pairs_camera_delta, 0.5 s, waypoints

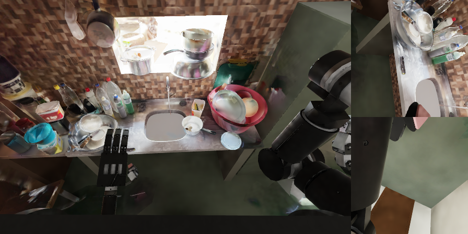R 514 162 404, 0 45 89, 77 57 -28, 117, tips -37 85 167, 68 210 227, 66 238 202, 65 258 170. L -253 215 771, 62 -26 74, 71 59 -38, 122, tips -34 -91 164, 70 -223 214, 65 -250 189, 62 -267 155. Base. Camera 1035, -1 -66 -75

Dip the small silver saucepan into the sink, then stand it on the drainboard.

R: position x=+0 y=+0 z=+0 index index_x=+0 index_y=+0 index_z=+0 | L: position x=+126 y=+130 z=+52 rotation rx=-18.7 ry=+20.0 rz=+6.1 thumb thumb_x=+0 thumb_y=+0 thumb_z=+0 index index_x=+0 index_y=+0 index_z=+0 middle middle_x=-1 middle_y=+0 middle_z=+0 | base forward=+0 left=+0 turn_left=+0.0
